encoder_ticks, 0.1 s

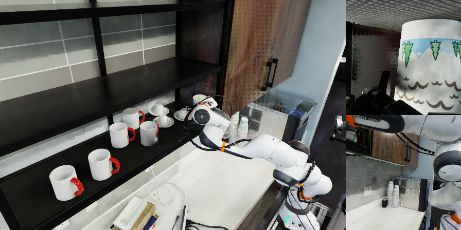R joints -82 -45 83 -70 -17 101 66, 591 236 710, 57 -75 -34, 80 61 0, 88. Camera -101 1219 1307, 59 -65 -48, -73 -68 0
1117,1532,2991,1255,1854,3195,2798,88

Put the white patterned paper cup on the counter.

1117,1532,2981,1232,1840,3224,2797,88
